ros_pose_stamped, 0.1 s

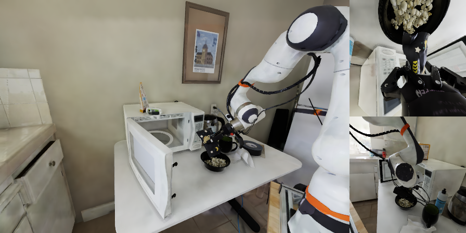R 477 -209 158, 68 39 -62, -32 92 22, 62. Camera 190 527 544, 58 -76 -29, -79 -61 3
pose: {position: {x: 0.4766, y: -0.2088, z: 0.1579}, orientation: {x: -0.106, y: 0.895, z: 0.169, w: 0.400}}
gripper: {position: 0.0618}

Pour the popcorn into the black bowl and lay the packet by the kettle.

pose: {position: {x: 0.4880, y: -0.2143, z: 0.1610}, orientation: {x: -0.085, y: 0.941, z: 0.148, w: 0.293}}
gripper: {position: 0.0232}
